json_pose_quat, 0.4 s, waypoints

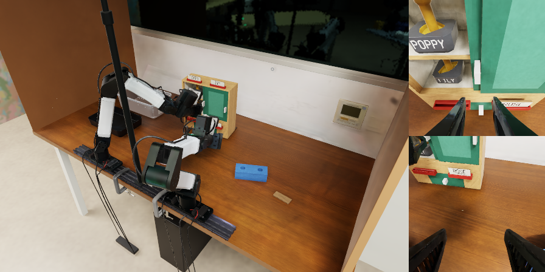R 281 -176 161, 83 22 -50, 26 -97 0, 70. L 436 4 182, 92 11 -38, 11 -99 -1, 32. Camera -598 -742 901, 67 47 -57, 57 -82 -1
{"right": {"position": [0.281, -0.176, 0.161], "rotation": [0.064, -0.859, -0.115, -0.495], "gripper": 0.070}, "left": {"position": [0.436, 0.004, 0.182], "rotation": [0.036, -0.830, -0.045, -0.555], "gripper": 0.032}}

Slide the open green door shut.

{"right": {"position": [0.281, -0.175, 0.164], "rotation": [0.065, -0.858, -0.116, -0.497], "gripper": 0.069}, "left": {"position": [0.450, 0.007, 0.183], "rotation": [0.036, -0.829, -0.045, -0.556], "gripper": 0.030}}
